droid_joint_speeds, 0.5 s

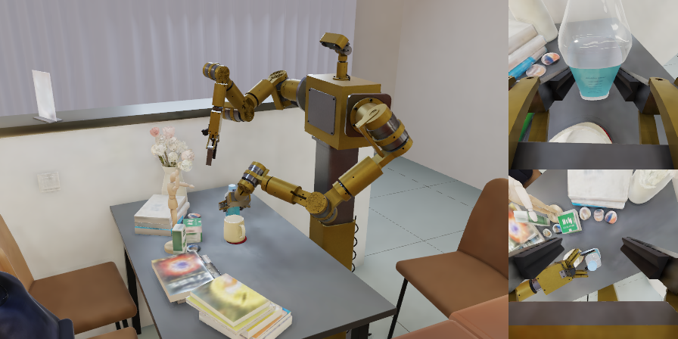R joints -24 104 88 -71 -12 130 45, 480 -116 289, 16 1 -99, -40 -91 -8, 91. L joints 40 87 -40 -62 -75 58 50, 401 -73 86, -10 -80 -60, -99 13 0, 59. Camera 936 1679 934, -32 -88 -34, -94 34 0

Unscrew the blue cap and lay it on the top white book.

[-0.14, 0.05, -0.26, 0.15, 0.41, -0.02, 0.41, 0.00, 0.00, 0.00, 0.00, 0.00, 0.00, 0.00, 0.00, 0.79]
